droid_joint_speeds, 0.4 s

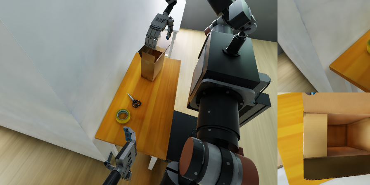R joints 31 60 90 61 -127 -85 56, 378 -401 327, -7 -21 -97, -70 -69 20, 119, tips -102 -41 148, -151 -183 138, -119 -198 137, -91 -216 134. L joints -93 -52 -123 92 -102 -129 -26, 390 473 164, 94 -1 -34, -1 -100 2, 144, tips -104 36 147, -157 205 127, -127 221 127, -94 233 127. Camera 194 601 942, 22 -57 -79, -93 -36 0

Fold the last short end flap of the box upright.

[0.27, -0.10, -0.02, 0.02, -0.50, 0.15, 0.37, 0.15, 0.000, 0.000, 0.000, 0.000, 0.000, 0.000, 0.000, 0.000, 0.000, 0.000, 0.000, 0.000, 0.00, 0.00, 0.00, 0.00, 0.00, 0.00, 0.00, 0.01, 0.000, 0.000, 0.000, 0.000, 0.000, 0.000, 0.000, 0.000, 0.000, 0.000, 0.000, 0.000]
